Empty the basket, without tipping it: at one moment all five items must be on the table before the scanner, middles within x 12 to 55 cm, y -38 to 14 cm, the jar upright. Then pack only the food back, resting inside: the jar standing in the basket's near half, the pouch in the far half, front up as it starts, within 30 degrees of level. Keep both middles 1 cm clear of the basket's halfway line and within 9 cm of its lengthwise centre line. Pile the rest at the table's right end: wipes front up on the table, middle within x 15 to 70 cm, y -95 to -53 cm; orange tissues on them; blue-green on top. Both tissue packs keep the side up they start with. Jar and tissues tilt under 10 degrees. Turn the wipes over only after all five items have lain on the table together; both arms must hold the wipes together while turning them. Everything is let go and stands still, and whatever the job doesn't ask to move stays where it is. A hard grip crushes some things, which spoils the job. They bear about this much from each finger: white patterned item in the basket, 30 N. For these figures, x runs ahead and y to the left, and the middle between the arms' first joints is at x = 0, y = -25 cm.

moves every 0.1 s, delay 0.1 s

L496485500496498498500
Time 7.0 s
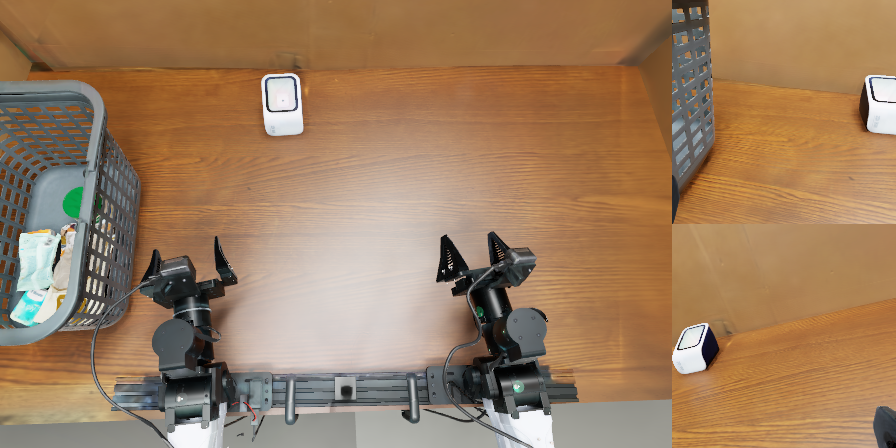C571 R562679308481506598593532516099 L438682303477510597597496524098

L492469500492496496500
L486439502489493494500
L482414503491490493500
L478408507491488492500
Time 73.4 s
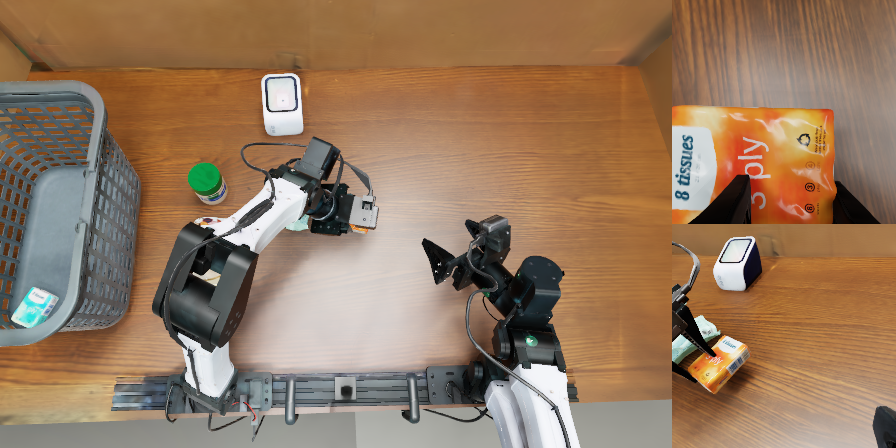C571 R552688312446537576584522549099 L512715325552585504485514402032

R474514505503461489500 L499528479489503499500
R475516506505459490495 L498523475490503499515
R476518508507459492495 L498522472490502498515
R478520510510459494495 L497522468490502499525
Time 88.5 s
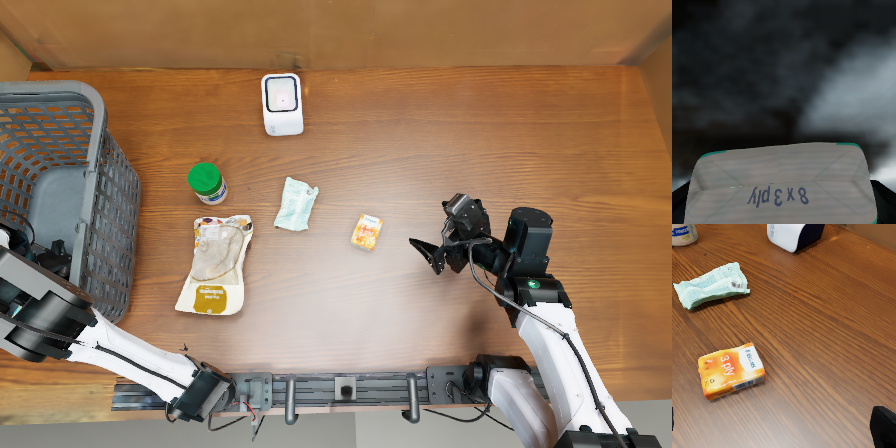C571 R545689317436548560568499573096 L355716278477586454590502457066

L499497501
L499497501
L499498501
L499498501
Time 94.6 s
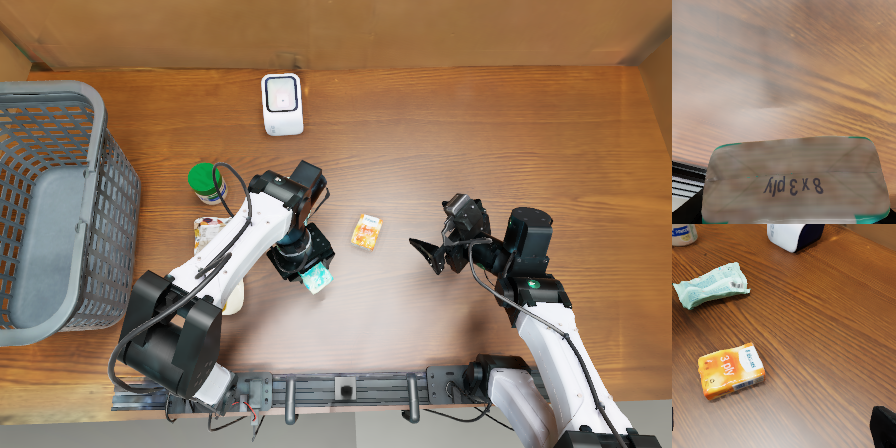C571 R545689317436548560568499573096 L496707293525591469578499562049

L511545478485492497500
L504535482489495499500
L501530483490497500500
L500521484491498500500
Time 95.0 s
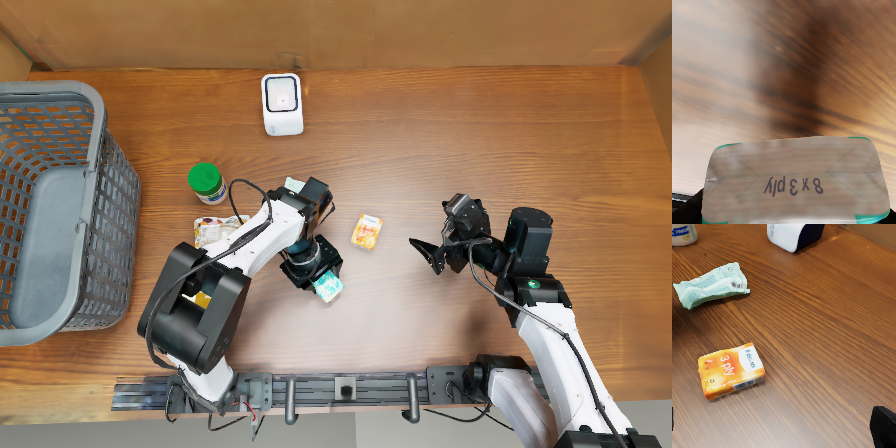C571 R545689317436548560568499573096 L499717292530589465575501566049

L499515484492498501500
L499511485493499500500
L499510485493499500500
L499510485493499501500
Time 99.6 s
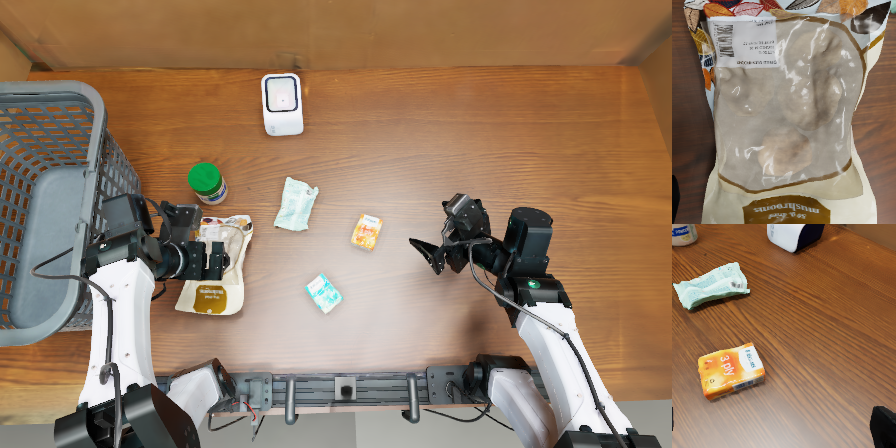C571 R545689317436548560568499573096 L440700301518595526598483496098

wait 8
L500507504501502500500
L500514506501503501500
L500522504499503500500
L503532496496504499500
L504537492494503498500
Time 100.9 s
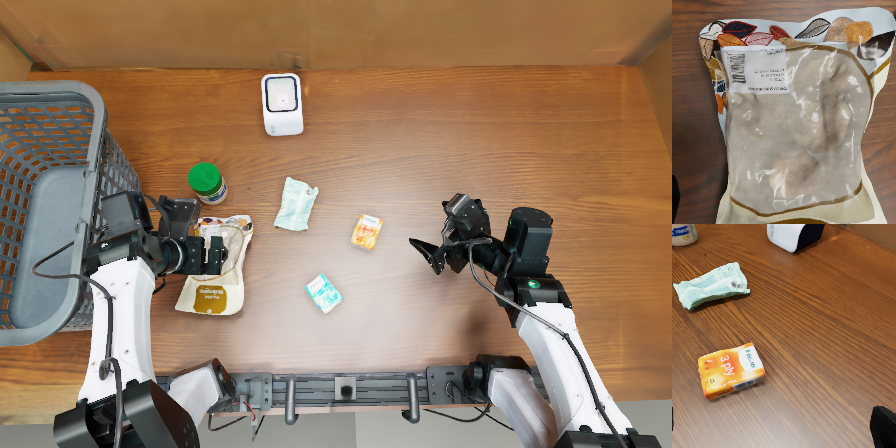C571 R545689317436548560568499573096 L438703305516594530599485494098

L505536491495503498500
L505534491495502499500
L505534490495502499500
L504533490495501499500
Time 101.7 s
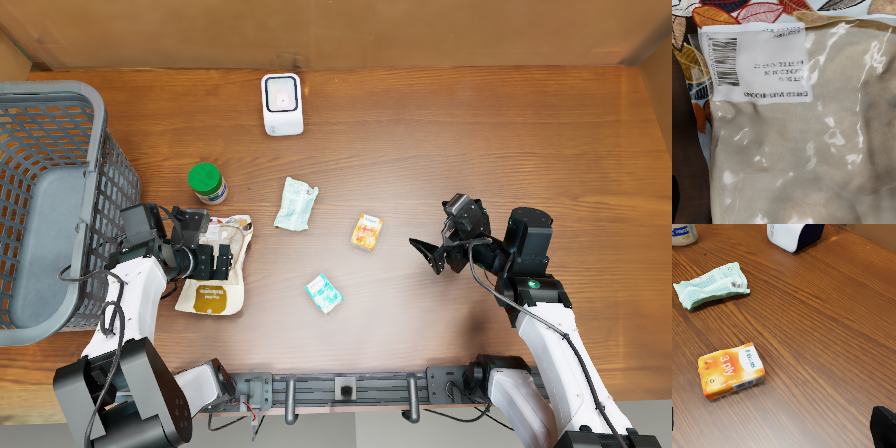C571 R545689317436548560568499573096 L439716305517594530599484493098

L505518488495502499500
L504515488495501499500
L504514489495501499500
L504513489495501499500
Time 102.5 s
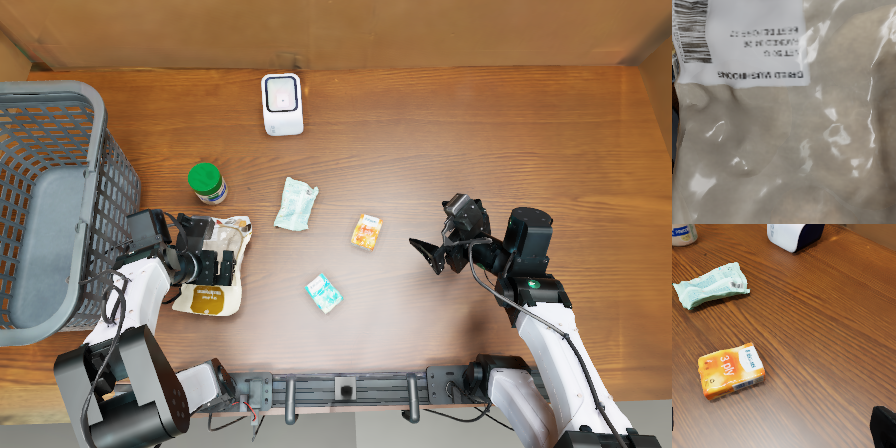C571 R545689317436548560568499573096 L440720303519595527598482493098

L499502498
L499502498
L499502498
L499502498
L499502499
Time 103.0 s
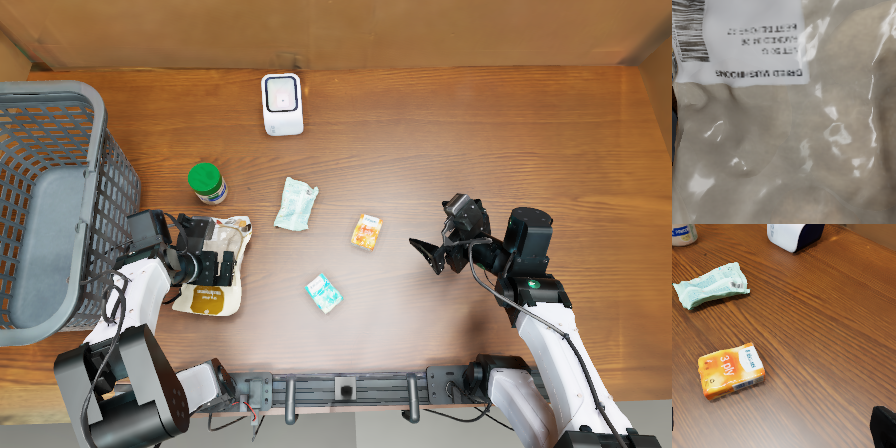C571 R545689317436548560568499573096 L440720303518595526598483493098

hold
hold
hold
hold
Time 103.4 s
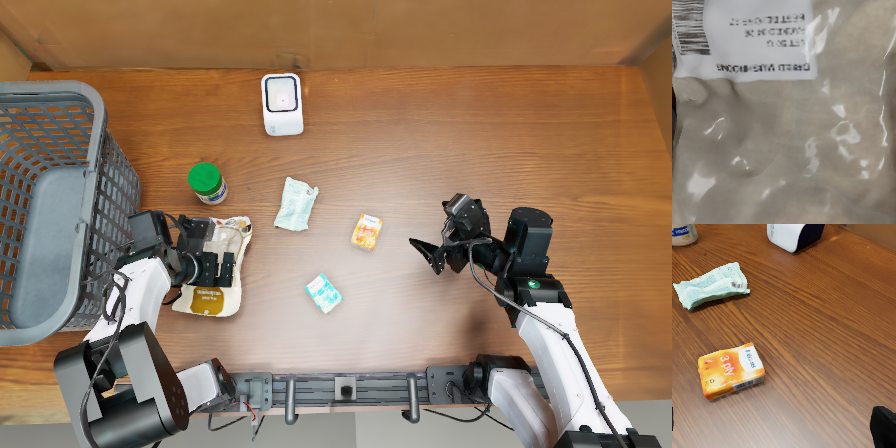C571 R545689317436548560568499573096 L439721302518595525598483493098

L500498501
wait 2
L500498501501500500495
L500498501501500500495
L500498501501500500490
L500498501501500500495
L500498501501500500495
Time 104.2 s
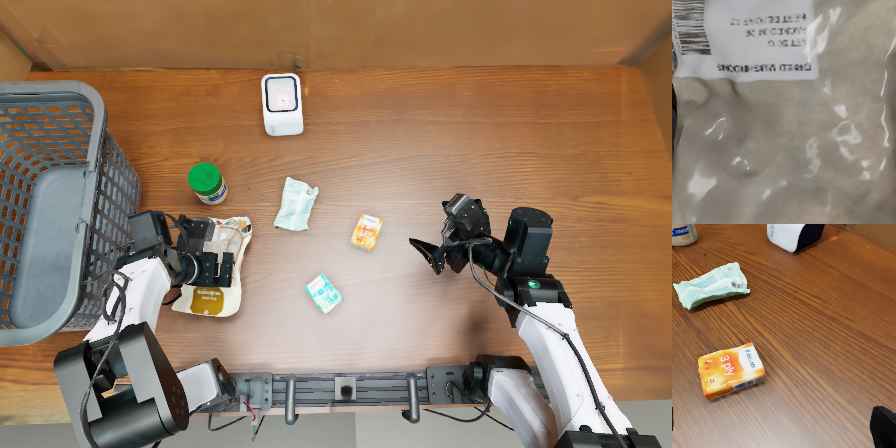C571 R545689317436548560568499573096 L439721302518595525598483493096

L501499501501500500495
L501499501501500500505
hold
hold
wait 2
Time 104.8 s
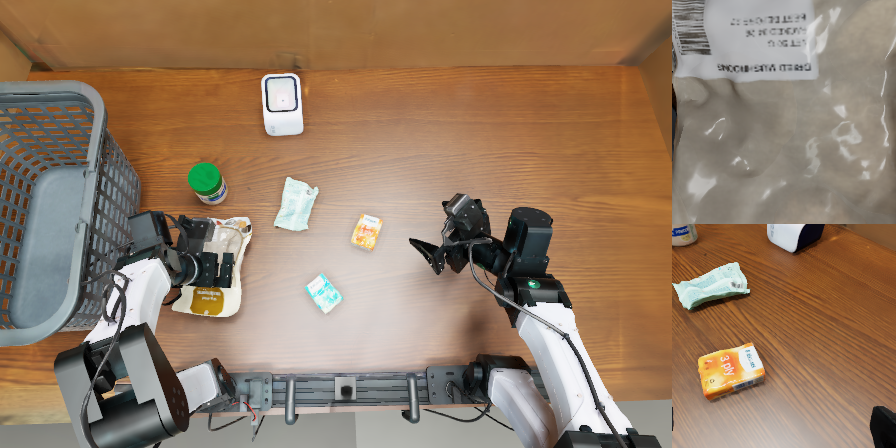C571 R545689317436548560568499573096 L439721302518595526598484493096

hold
hold
L499490498
L497481495
L495465494
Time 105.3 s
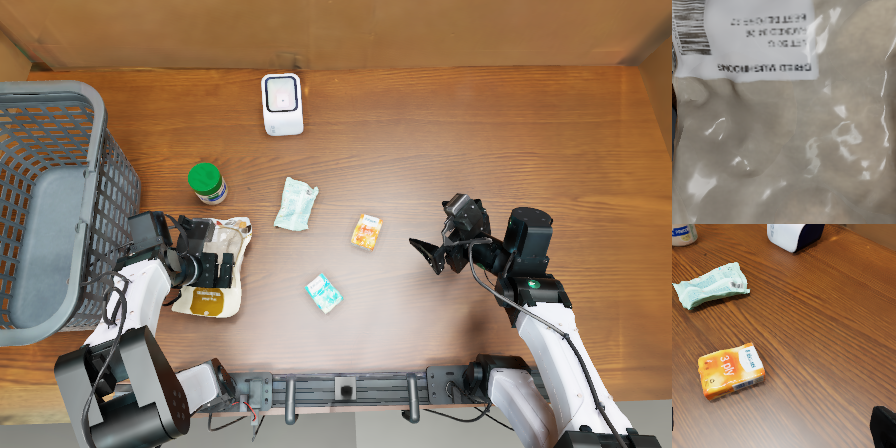C571 R545689317436548560568499573096 L440719300518595523598483493096

L493452499504500501500
L491444507507499503500
L493444509508499504500
L494462509507499503500
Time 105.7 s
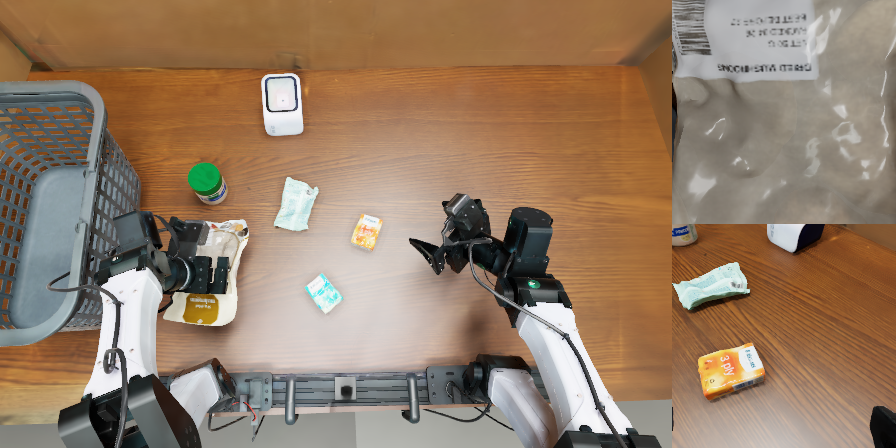C571 R545689317436548560568499573096 L440705296518595524598483494096

L494478509505499502500
L495489506
L496491506
L495491507
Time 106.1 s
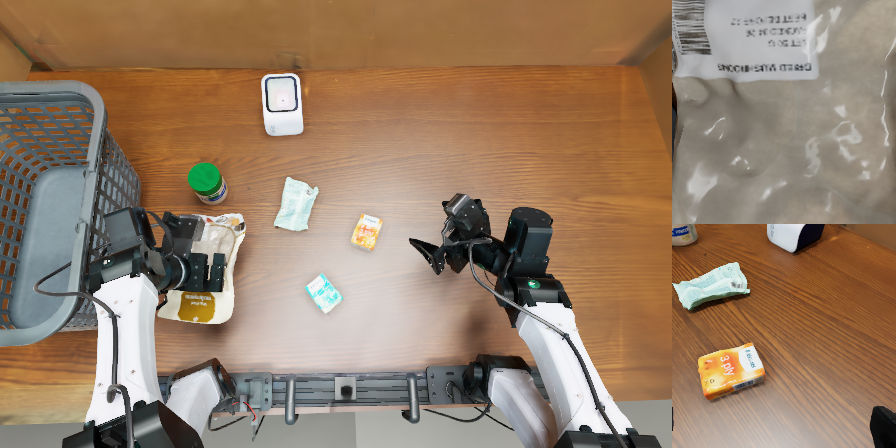C571 R545689317436548560568499573096 L440702297517595527599485493096

L495491507
L496493506
L497497503
hold
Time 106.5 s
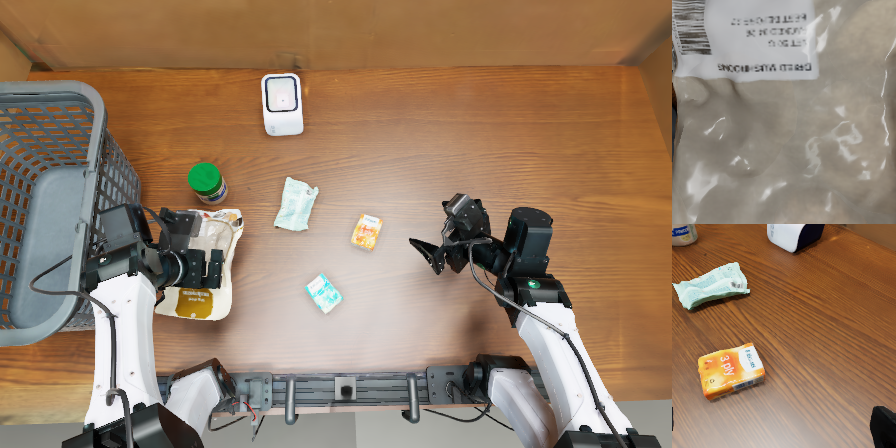C571 R545689317436548560568499573096 L439699299516595529599486493096

hold
hold
hold
hold
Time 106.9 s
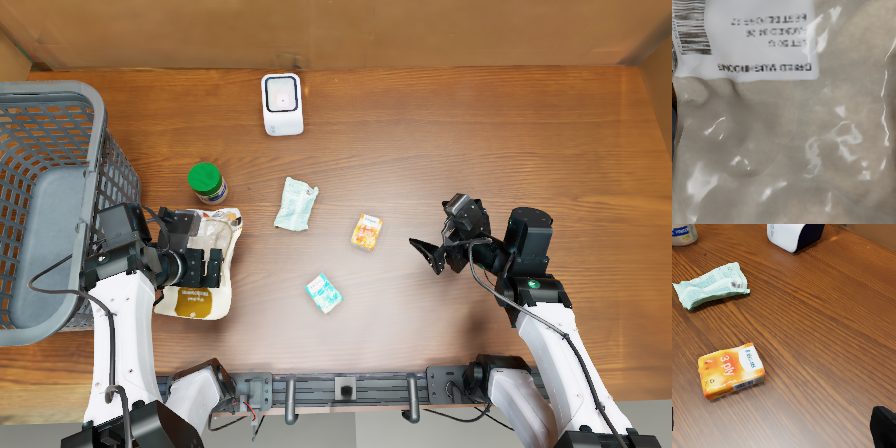C571 R545689317436548560568499573096 L439699298516595527599485494096

L503480499502498502500
L506460498503497503500
L506436501508494505500
L506422504512492507500
L501417503513491507500
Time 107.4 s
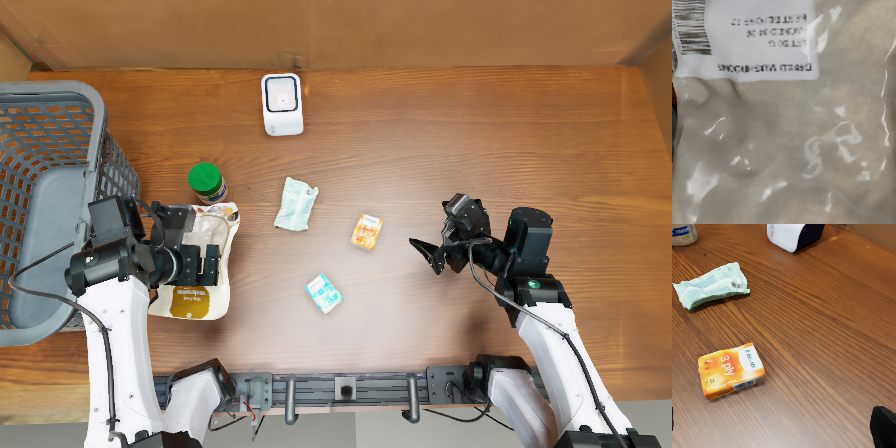C571 R545689317436548560568499573096 L441682298512594532599488497096

L495418502513489506500
L487420501513489506500
L483422501514489506500
L473426503514489508500
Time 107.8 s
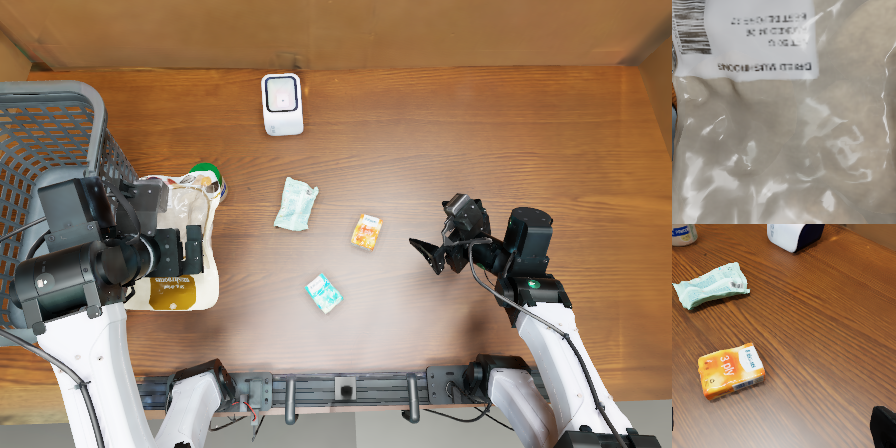C571 R545689317436548560568499573096 L438653298502588547600494506096

L465430505513489509500
L451440507513490510500
L442449508513493511500
L435462508511498511500
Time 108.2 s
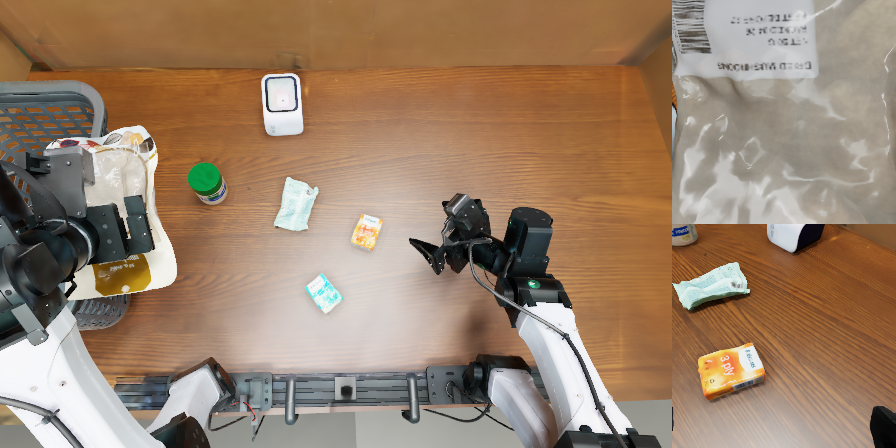C571 R545689317436548560568499573096 L421630300483579560597502524096

L434469510510502510500
L433476511509505510500
L432479513509507511500
L433488513508509510500
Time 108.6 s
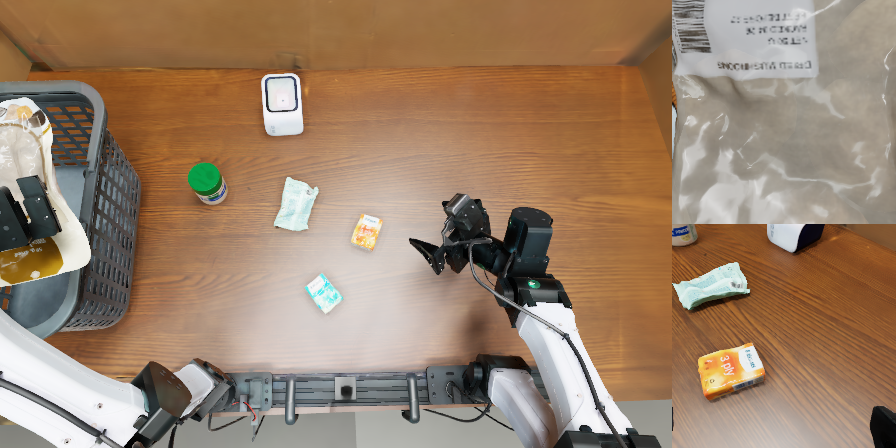C571 R545689317436548560568499573096 L394621301472571565595509531096

L435496514506509509500
L447516517502511504500
L457532519498512501500
L471551521492514496500
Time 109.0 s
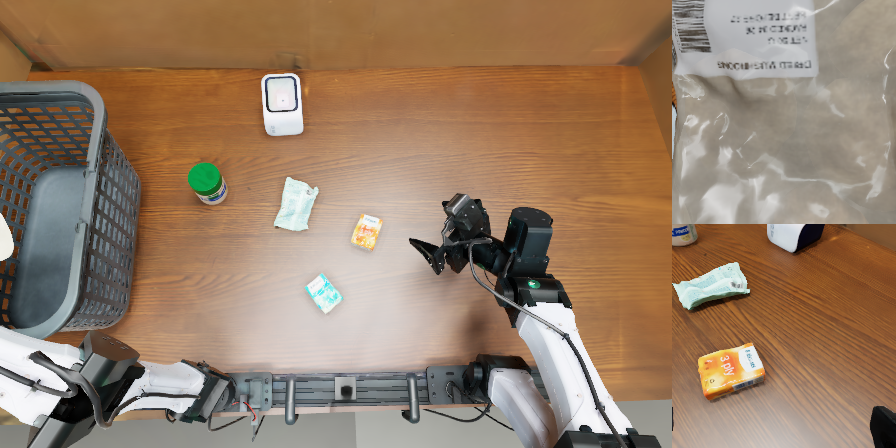C571 R545689317436548560568499573096 L371627306474569567596512525096

L478565522488514494500
L485577522485513491500
L490586522483512489500
L497590522481511487500
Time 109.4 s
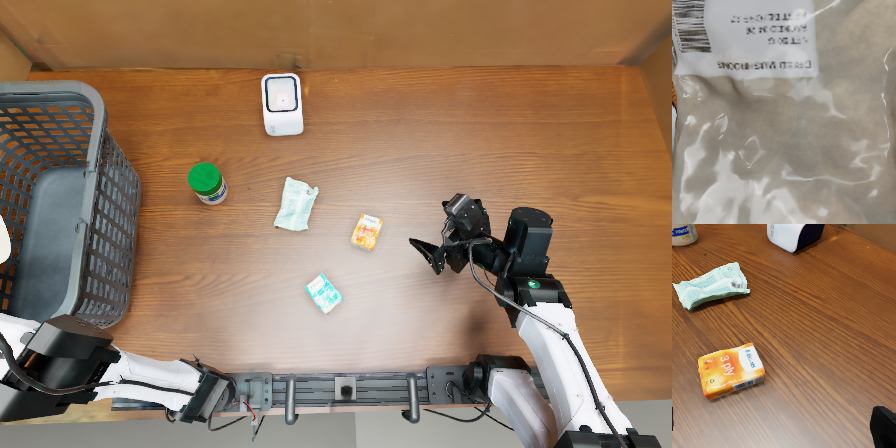C571 R545689317436548560568499573096 L365650311488581558599504514096

L502591521481510487500
L509591521481508487500
L515590520481507487500
L521589519482505487500
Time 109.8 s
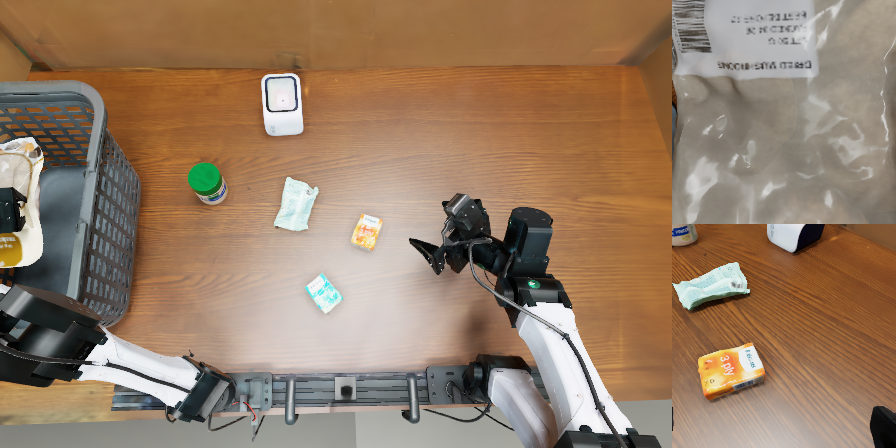C571 R545689317436548560568499573096 L366674317503590544600494507096

L523589517483503488500
L521582511487502490500
L518574506489500492500
L515559501492500494500
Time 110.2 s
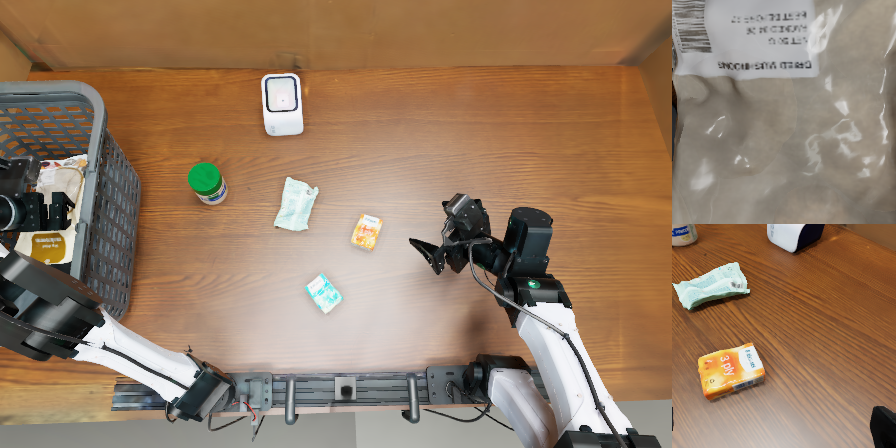C571 R545689317436548560568499573096 L369699323512594532599486504096

L513548498494500495500
L513538498496500496500
L513534498497500496500
L513526498497501496500
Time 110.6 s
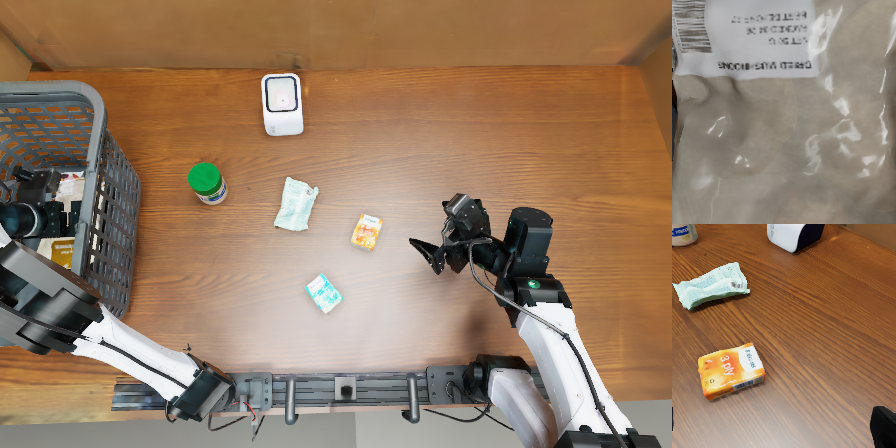C571 R545689317436548560568499573096 L370709323512594531599486506096

L513520498496501495500
L512516498497501496500
L512514499497501497500
L512512499497501497500
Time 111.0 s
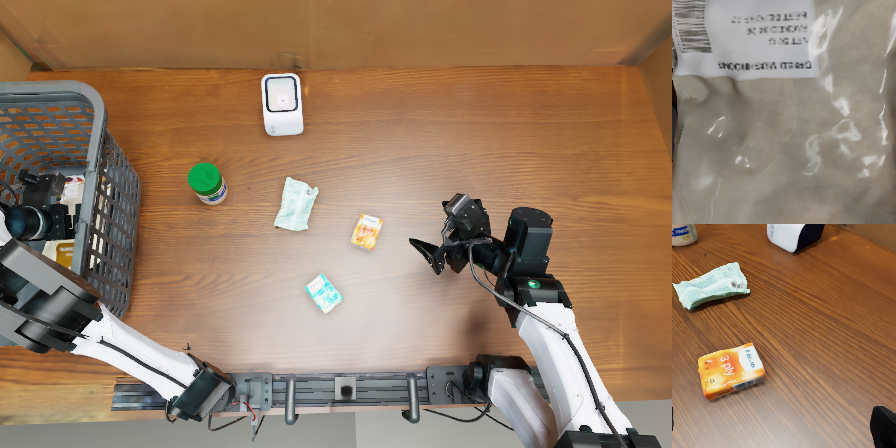C571 R545689317436548560568499573096 L370711322513595530599485506096

L512512499497501497500
L510510499498501497500
L507508499
L503505499
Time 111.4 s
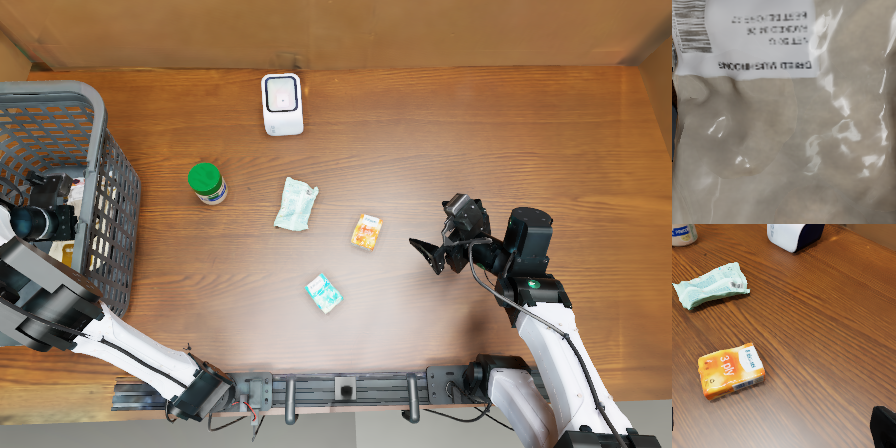C571 R545689317436548560568499573096 L373713322515595528598483505096

L501502500
hold
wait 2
L500500501500500500514
hold
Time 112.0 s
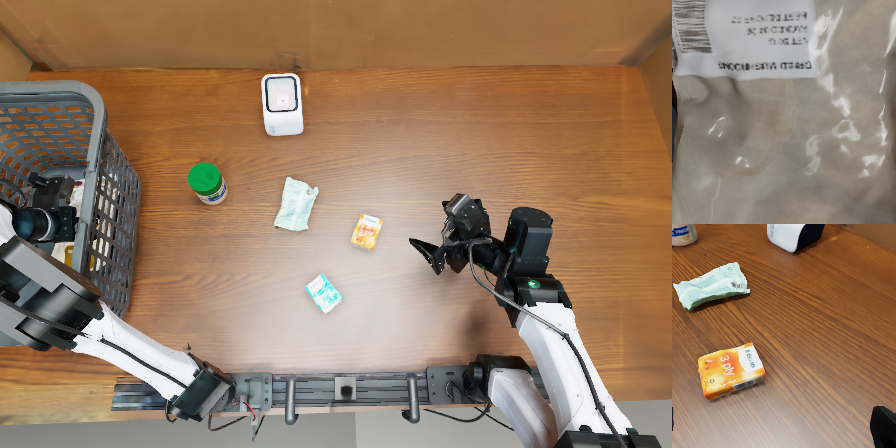C571 R545689317436548560568499573096 L373714322516595528598482505096

hold
hold
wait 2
L495483500
L490466499501500502500
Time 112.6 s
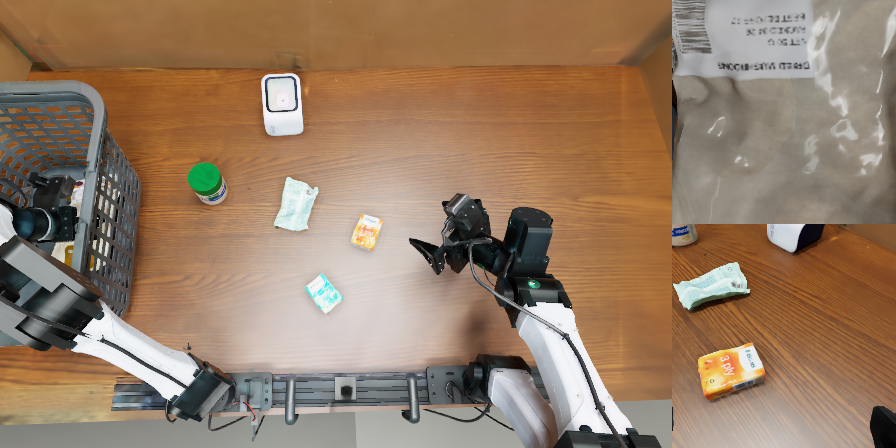C571 R545689317436548560568499573096 L373713322517595527598481506098

L488442502503499508500
L486425505505499513500
L495411503506498519496
L500398504508497526500
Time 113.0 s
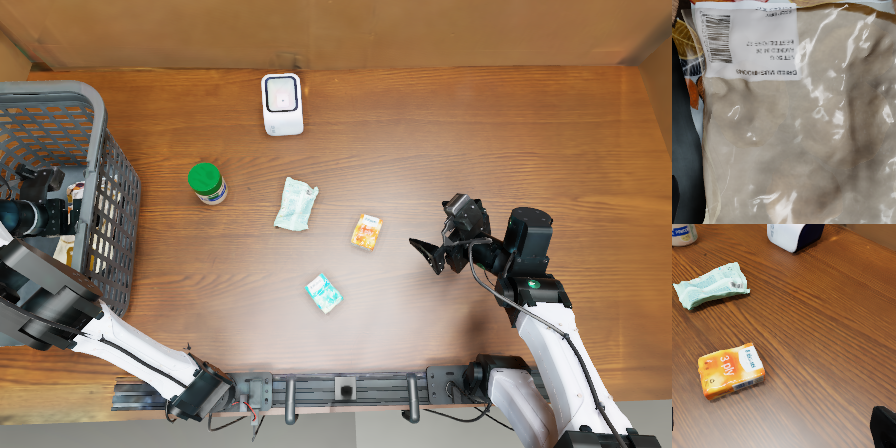C571 R545689317436548560568499573096 L373697322511596527599487506096

L503398502510497526495
L501406499510497523500
L490418491510496517500
L483425486511496512500
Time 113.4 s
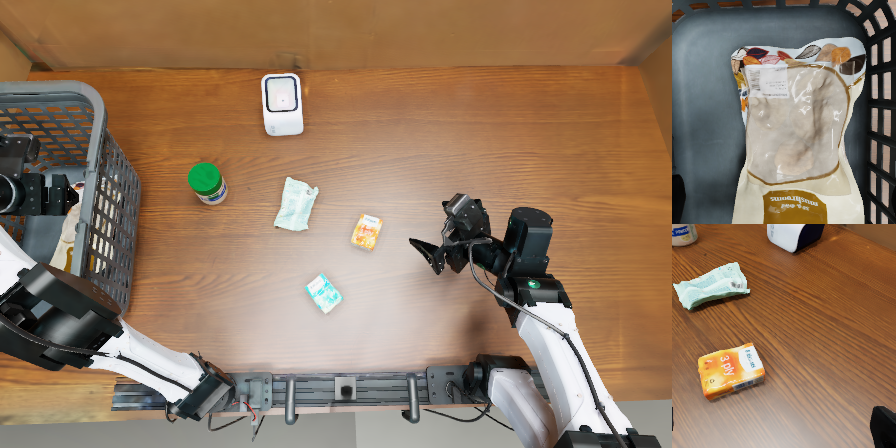C571 R545689317436548560568499573096 L374673324494593535600505506093

L489428486513497509495
L495430486514498507495
L520433491512499506500
L539430496512500507500
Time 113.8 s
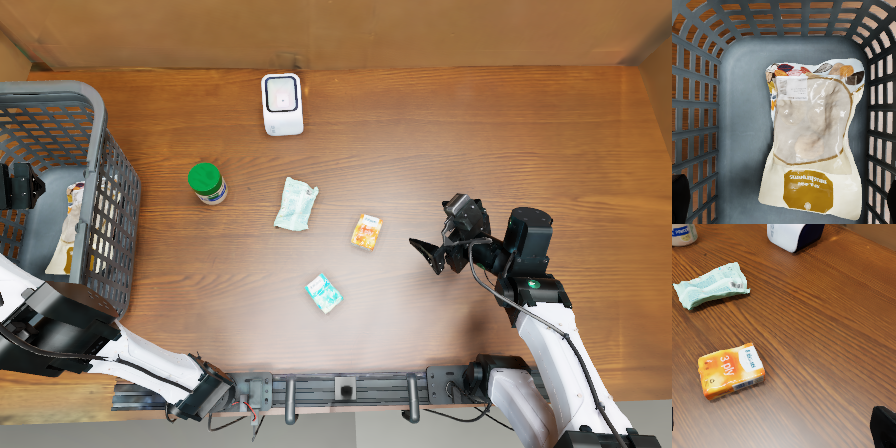C571 R545689317436548560568499573096 L374655321488589543599509510088

L556437498509500507500
L567440503509500507500
L573457504505500506500
L574475503500498503500
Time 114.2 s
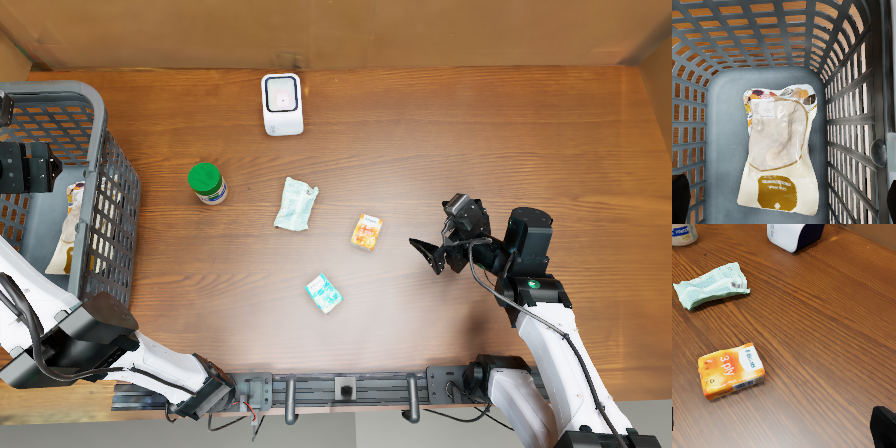C571 R545689317436548560568499573096 L397640326487585551599513504088

L572496503495498501500
L568507504492497500500
L556517504491495500500
L546521504490495501500
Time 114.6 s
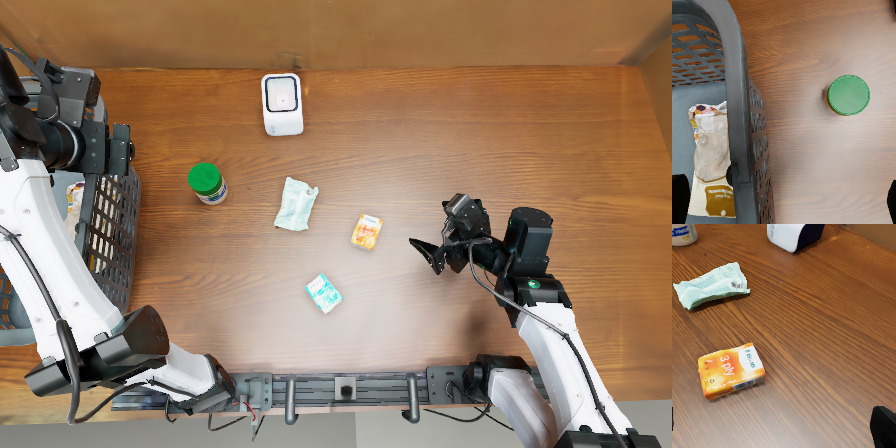C571 R545689317436548560568499573096 L421644331493590544599510497088

L531532505490494501500
L521542508489495501500
L510560507487496500500
L505569507487497499500
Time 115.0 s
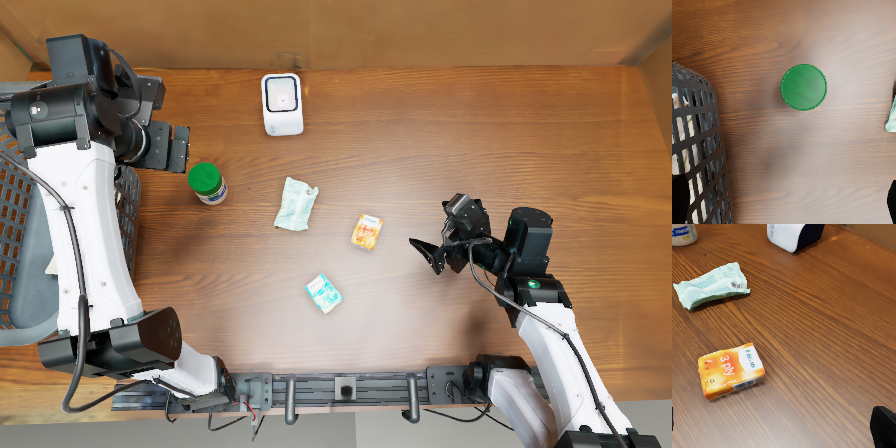C571 R545689317436548560568499573096 L433658335494594533600508496088

L501565509484498498500
L500556512483499498500
L498545520481500498500
L497535525481500498500
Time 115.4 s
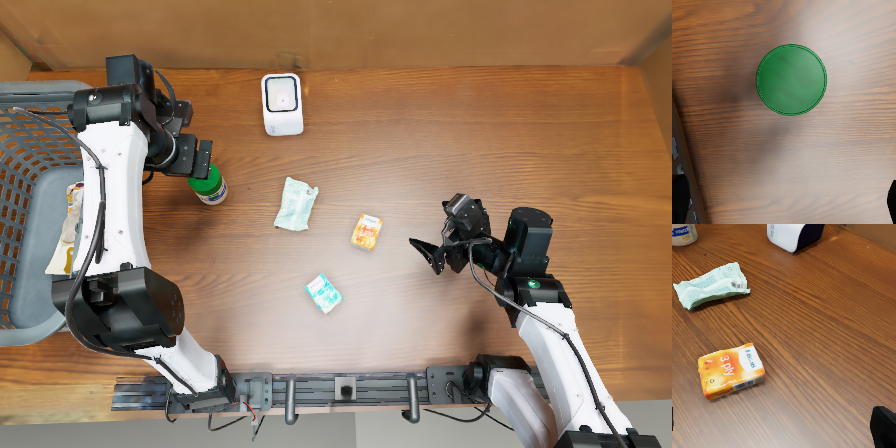C571 R545689317436548560568499573096 L434681338498600509600502496088

L496529527489500499500
L496531521495500500500
L497516510
L497501507
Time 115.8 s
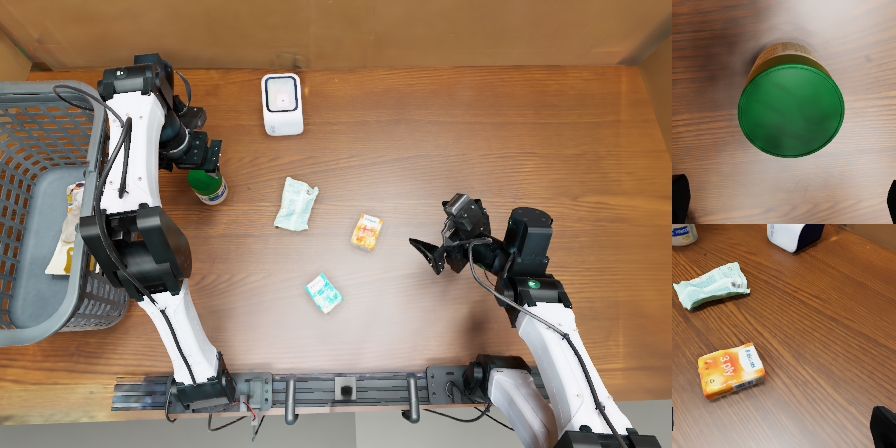C571 R545689317436548560568499573096 L433694344501600495600499496088

L497494503
L497493504
L497493504
L497493504
L498493503
L498495502
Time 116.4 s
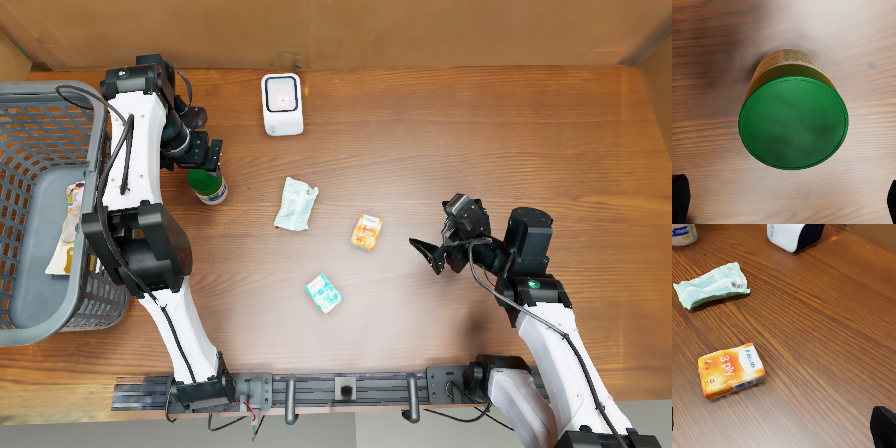C571 R545689317436548560568499573096 L433694345501600496600499495088

L498496501
L498496501
L499497500
L499498499
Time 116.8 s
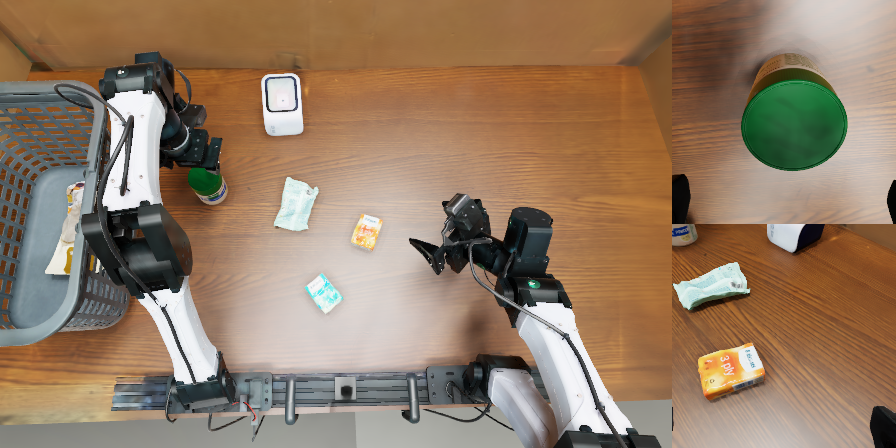C571 R545689317436548560568499573096 L433693346500600498600500495088

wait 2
L502508500
L504517500
L505526498
L506529493497500500500
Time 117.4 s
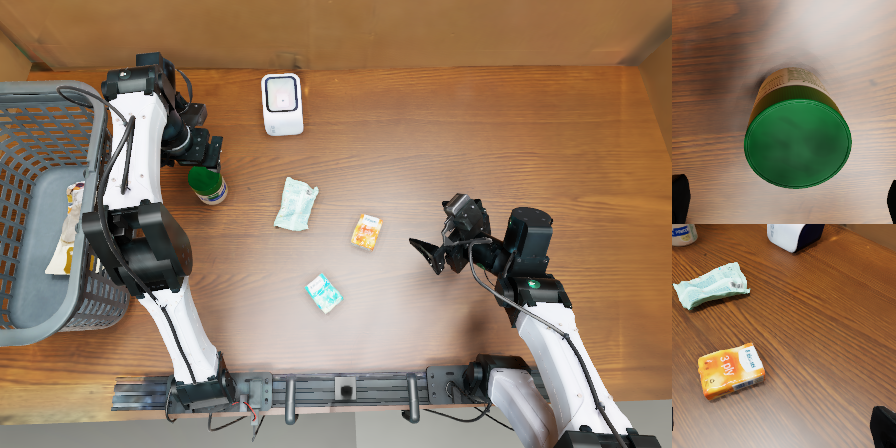C571 R545689317436548560568499573096 L433699348500600500600500496088

L505528493
L503527492
L502524492
L502523492
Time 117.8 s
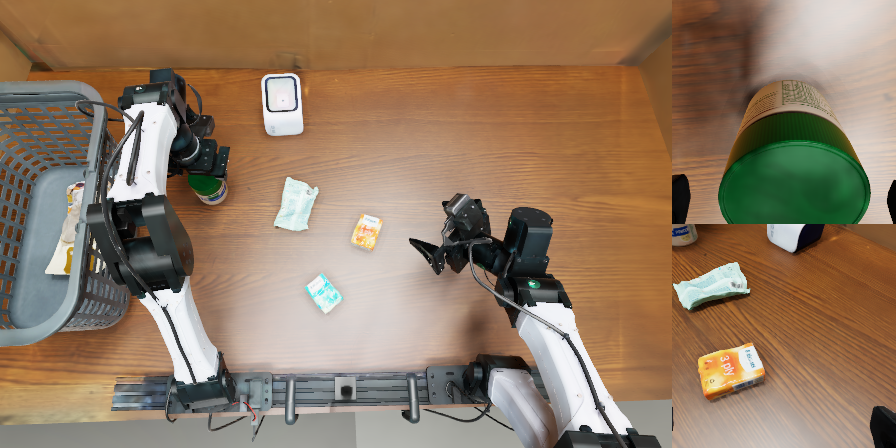C571 R545689317436548560568499573096 L434707348500600499600500496088

L502522492
L502521492
L502515492497500500500
L502510492497500500500
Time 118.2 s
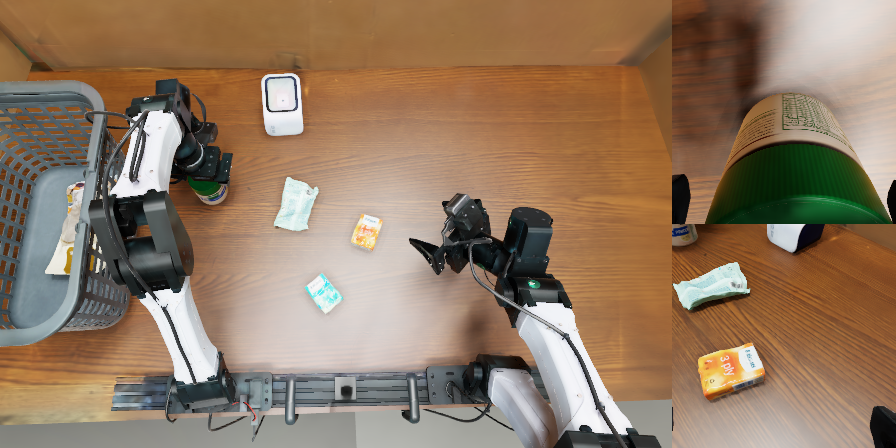C571 R545689317436548560568499573096 L434712347500600500600500496088

L502508492497500500495
L502508492497500500495
L502508492497500500490
L502507493497500500490
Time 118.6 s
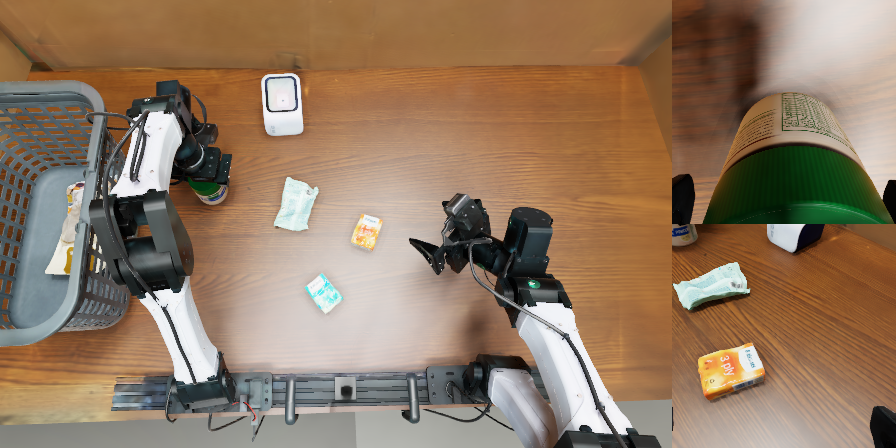C571 R545689317436548560568499573096 L434713347500600499600500496078

L501505495498500500490
L501503497499500500490
L501502498499500500490
L500501499500500500490
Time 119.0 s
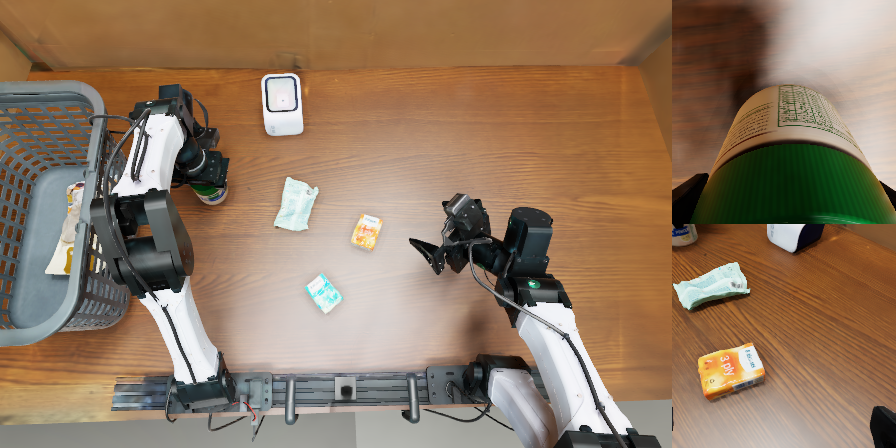C571 R545689317436548560568499573096 L434714346500600497600500496067

L501500500500500500490
L501500499500500500495
L500500499500500500495
L501500499500501500495
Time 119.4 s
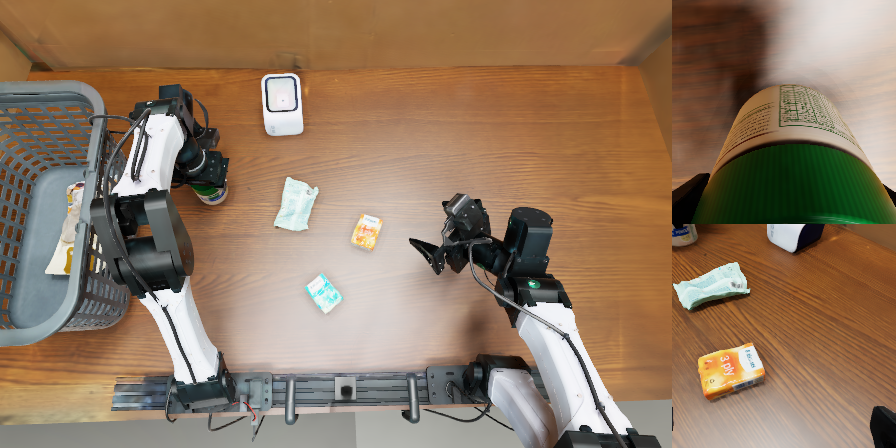C571 R545689317436548560568499573096 L434714346500600497600500496067

L501500499500501500505
hold
hold
L500486499
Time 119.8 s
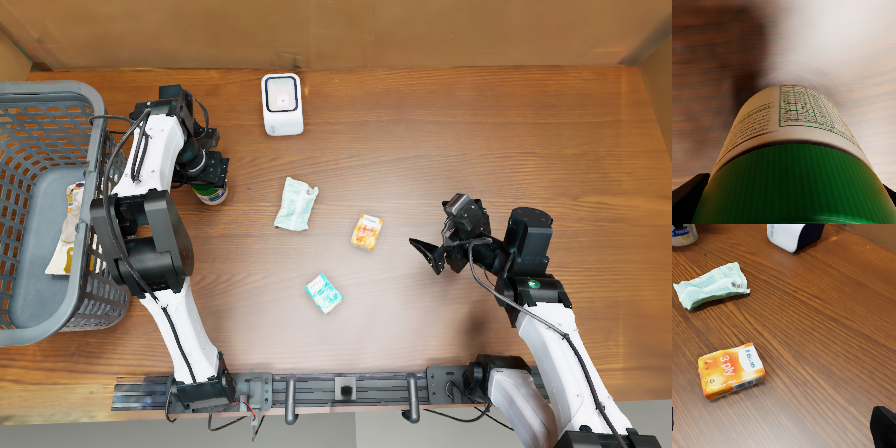C571 R545689317436548560568499573096 L434714346500600498600500496067

L500471499
L500444499504500501500
L498420508511500503500
L497402506519501506500
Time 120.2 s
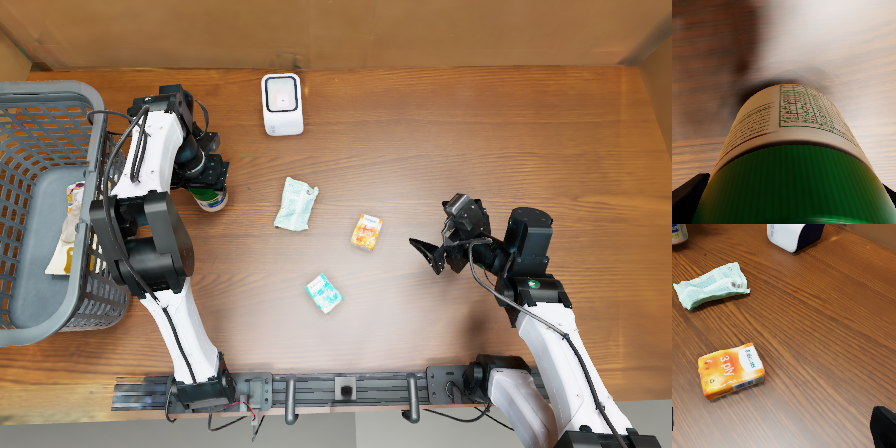C571 R545689317436548560568499573096 L435706341501599490600499495067

L496393501524501508500
L495393493526501509500
L494397489527501510500
L493401485526501511500
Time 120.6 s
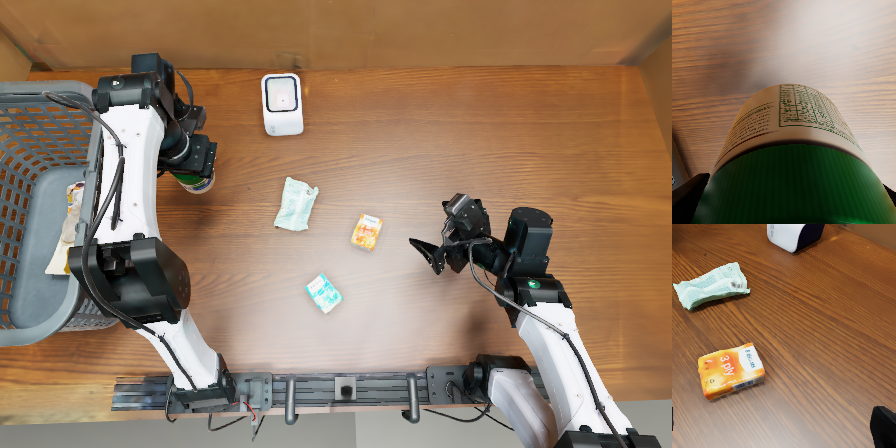C571 R545689317436548560568499573096 L435673337492599514599509495067

L493402481526501512500
L488404477527501513500
L484405473528501514500
L469414469524500515500
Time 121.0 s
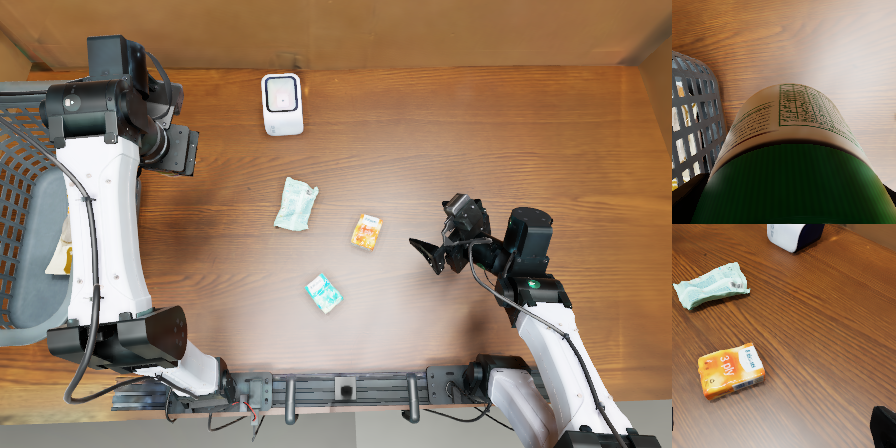C571 R545689317436548560568499573096 L434649330483592536598519497067

L456423467521499515500
L436440466515497515500
L427452465511497514500
L425466464505498512500
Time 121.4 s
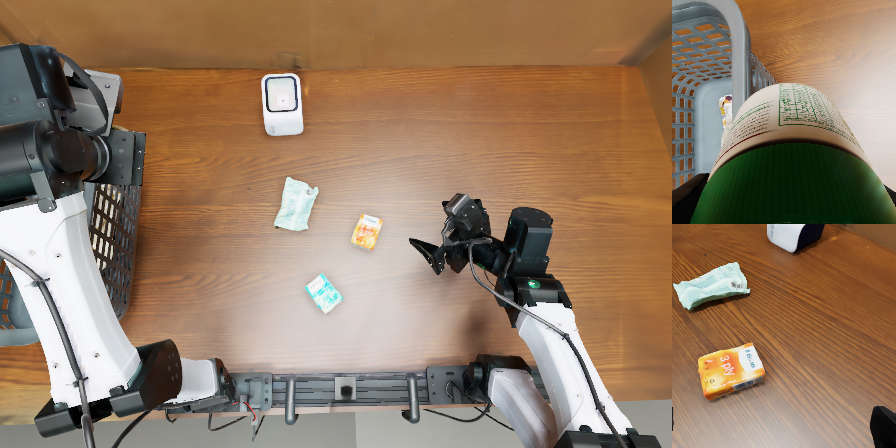C571 R545689317436548560568499573096 L415632320468582548594532508067

L428474465503501510500
L435494468498503506500
L440514473493504501500
L451539478489505496500
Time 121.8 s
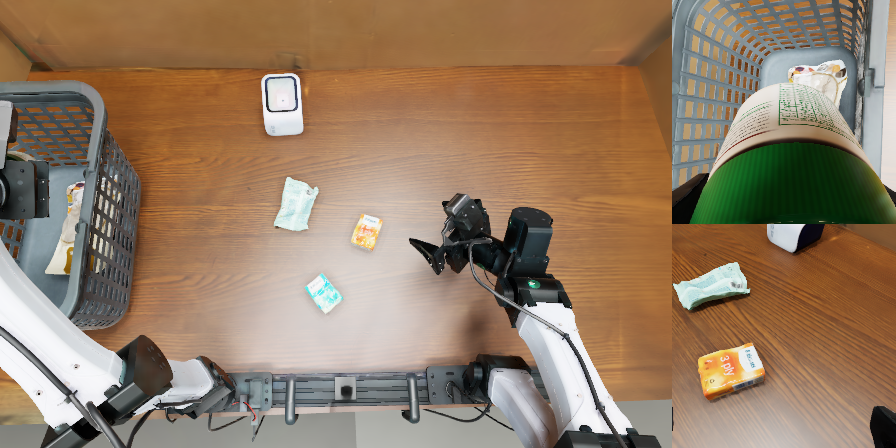C571 R545689317436548560568499573096 L391629306460581543591538514067

L458557480487504492500
L469569481486504491500
L475572480487503491500
L482566478487502490500
